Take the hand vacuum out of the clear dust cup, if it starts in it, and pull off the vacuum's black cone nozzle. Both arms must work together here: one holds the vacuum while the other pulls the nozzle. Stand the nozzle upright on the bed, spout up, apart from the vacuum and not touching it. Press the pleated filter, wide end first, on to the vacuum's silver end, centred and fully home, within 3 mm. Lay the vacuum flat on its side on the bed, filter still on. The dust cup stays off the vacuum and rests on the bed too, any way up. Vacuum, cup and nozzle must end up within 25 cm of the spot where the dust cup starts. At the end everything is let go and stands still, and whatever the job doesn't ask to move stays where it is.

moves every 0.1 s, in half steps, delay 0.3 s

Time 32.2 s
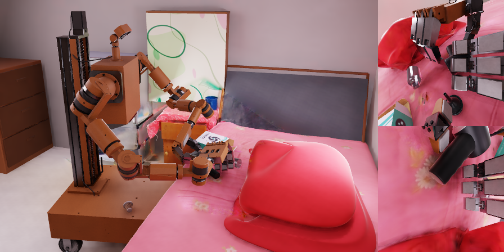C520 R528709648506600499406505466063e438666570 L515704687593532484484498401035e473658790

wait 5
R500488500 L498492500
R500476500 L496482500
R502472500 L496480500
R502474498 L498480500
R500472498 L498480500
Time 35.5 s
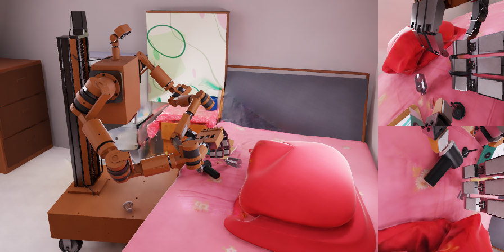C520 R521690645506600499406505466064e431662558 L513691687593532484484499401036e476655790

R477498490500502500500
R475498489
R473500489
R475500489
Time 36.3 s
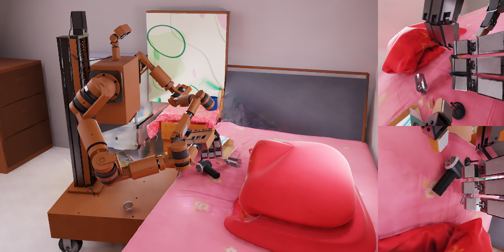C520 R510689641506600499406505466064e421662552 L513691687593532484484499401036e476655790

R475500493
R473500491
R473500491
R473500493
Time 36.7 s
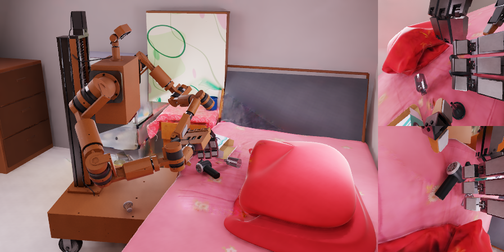C520 R505688639506600500406505467064e415662549 L513691687593532484484499401036e476655790

R475500491
R475500491
R477500492
R477500494
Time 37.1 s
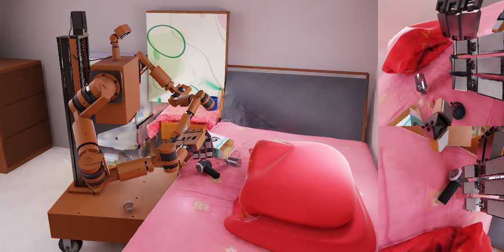C520 R499688637506600500406505467064e410661546 L513691687593532484484499401036e476655790

R475502495500502500500
R473502493
R471502493
R471502495
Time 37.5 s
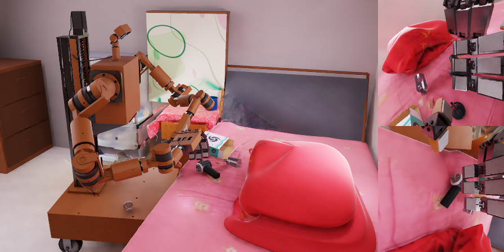C520 R494688636506600500406505468064e405660544 L513691687593532484484499401036e476655790

R473502495
R473502493
R477502494
R477502496500502500500
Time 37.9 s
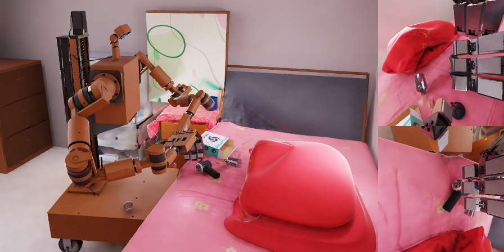C520 R488689634506600500405505468064e399658542 L513691687593532484484499401036e476655790

R474502497
R472504497
R472504497
R471504495
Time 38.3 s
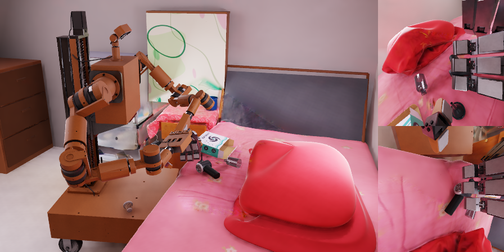C520 R483689633506600500405506469064e394656540 L513691687593532484484499401036e476655790

R473504495
R474504497502502500500
R476504499
R476506499
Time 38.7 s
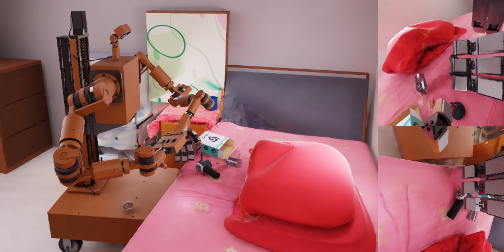C520 R477690633506600500405506469064e388654539 L513691687593532484484499401036e476655790

R474506499
R472506499
R474506499
R474506499
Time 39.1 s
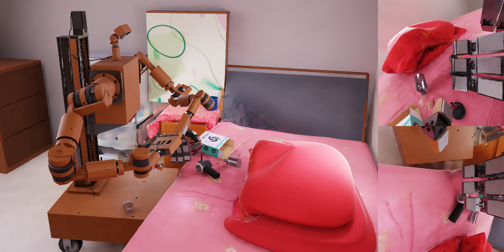C520 R471691632506600501405506470064e383652538 L513691687593532484484499401036e476655790

R472508499
R472508499500502502500
R476506499
R476506501
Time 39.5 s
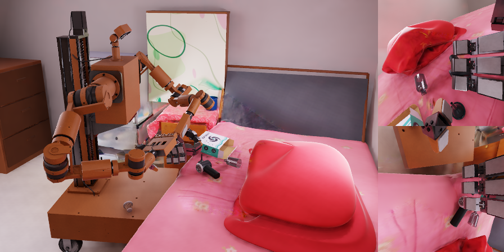C520 R466692632506600501405506470064e378649537 L513691687593532484484499401036e476655790

R476508501
R474510501
R474510503
R472510503502502500500
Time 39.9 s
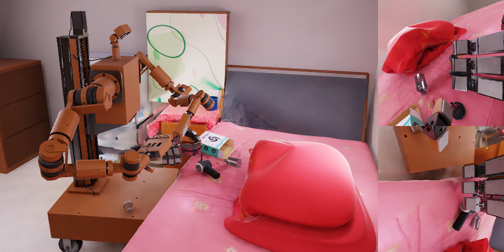C520 R460694632506600501405505471064e374647536 L513691687593532484484499401036e476655790

R472510501
R472510501
R478508502
R478510502
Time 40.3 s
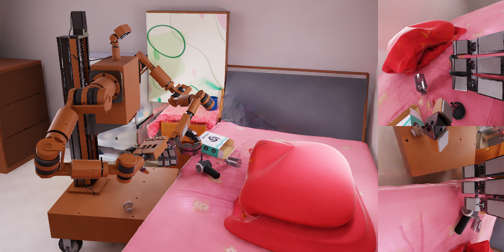C520 R455696632506600501404506472064e370644536 L513691687593532484484499401036e476655790

R476514503
R476514504
R476514504
R474514503
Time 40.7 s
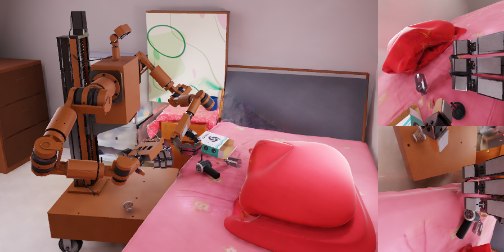C520 R450698633506600501404506472064e367643536 L513691687593532484484499401036e476655790

R474514503
R476514504500502500500
R480512504
R480514504
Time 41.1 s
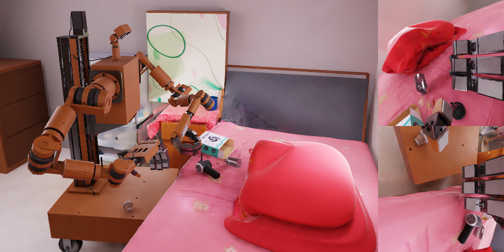C520 R445701633506600501404506472064e364641537 L513691687593532484484499401036e476655790

R480516504
R479518506
R479518506
R479518506
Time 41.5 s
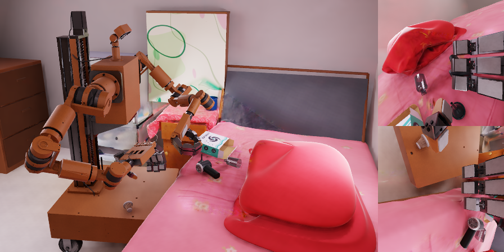C520 R441704634507600501404506472064e362641538 L513691687593532484484499401036e476655790

R478518504502502500500e483506514
R478518504e481506514
R481518506
R485518506
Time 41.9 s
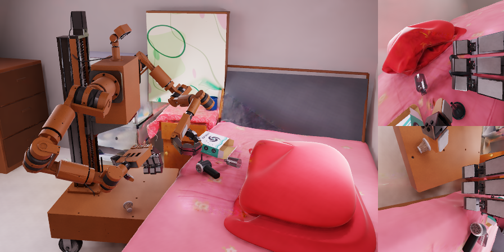C520 R436708635506600501404506473064e359641539 L513691687593532484484499401036e476655790

R485520506
R485522508
R485522508
R485522506
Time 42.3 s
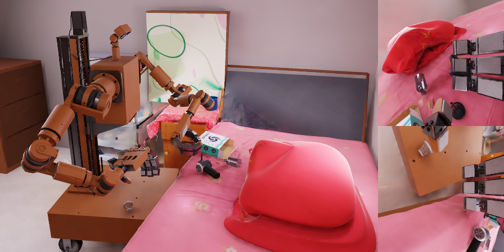C520 R432712636507600502404507473064e357643542 L513691687593532484484499401036e476655790

R485522506
R483522506
R486518505
R488520505500502500500
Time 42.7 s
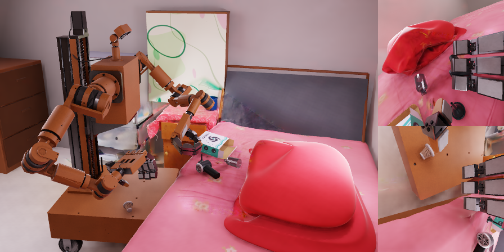C520 R429717637507600502404507473064e355645544 L513691687593532484484499401036e476655790

R491524507
R489526507
R491526507
R491526507
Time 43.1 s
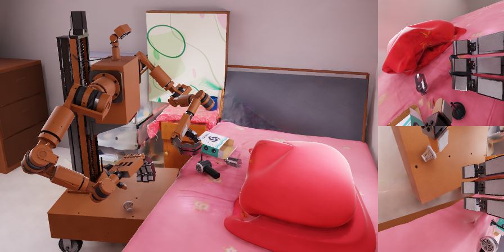C520 R426721638507600501404507474064e354647546 L513691687593532484484499401036e476655790

R491524507
R490524505
R490520505
R494518505
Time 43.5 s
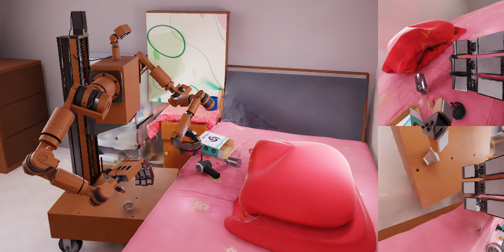C520 R424727640506600501404506474064e354650549 L513691687593532484484499401036e476655790

R496520504
R498518504
R498516504
R498514504502502500500
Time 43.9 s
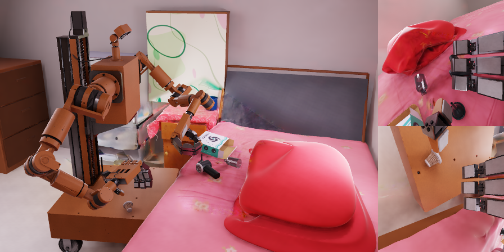C520 R422731641506600501404506474064e354652551 L513691687593532484484499401036e476655790

R496512502
R496512502
R498512502
R500510502
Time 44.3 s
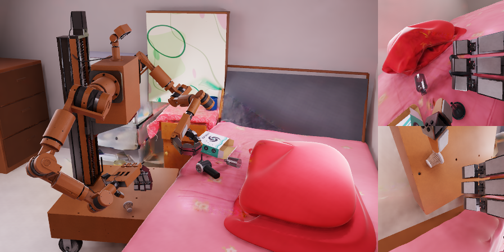C520 R422735641506600502403507475064e354655553 L513691687593532484484499401036e476655790

R498508502
R498506502
R500506502
R500506502
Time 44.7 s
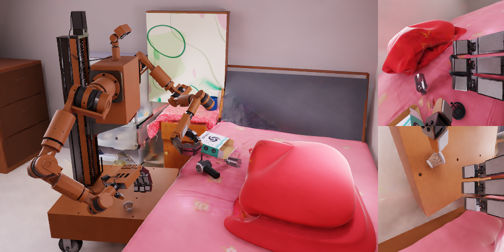C520 R422737642506600502403507475064e354656554 L513691687593532484484499401036e476655790

R500506500
R498506500
R498504502
R500504502
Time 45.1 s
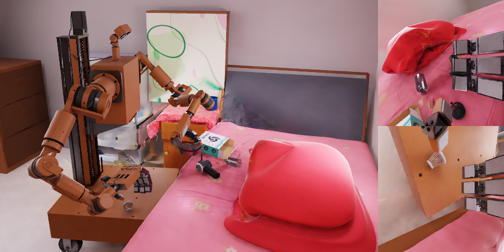C520 R421739642506600502403507475064e354657555 L513691687593532484484499401036e476655790

R500504500
R500504500
R498504502
R498506502
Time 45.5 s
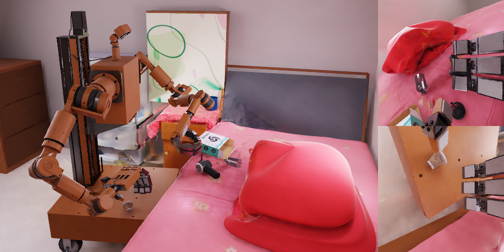C520 R421740642506600502403507475064e355658556 L513691687593532484484499401036e476655790

R500506500
R500504500
R500504500
R500504500
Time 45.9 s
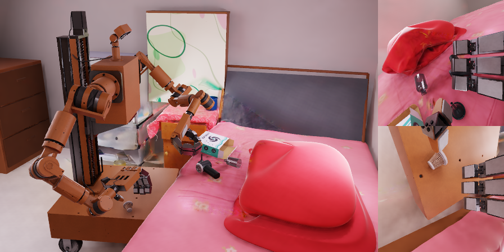C520 R421741643506600502403507475064e355658556 L513691687593532484484499401036e476655790

hold
hold
hold
hold
